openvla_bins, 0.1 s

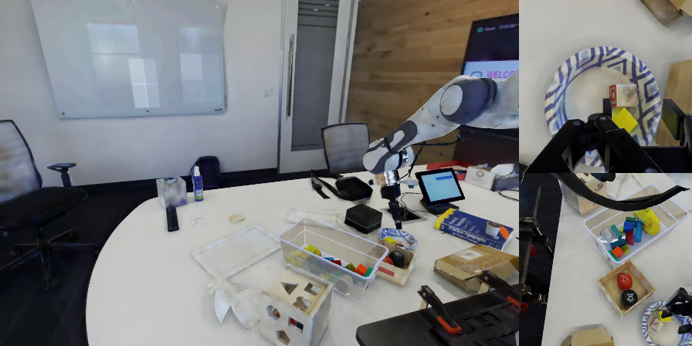R 553 207 1085, 22 97 -6, -44 5 -90, 54. Camera 662, 1 -94 -35

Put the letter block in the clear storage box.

128 133 129 128 129 127 155
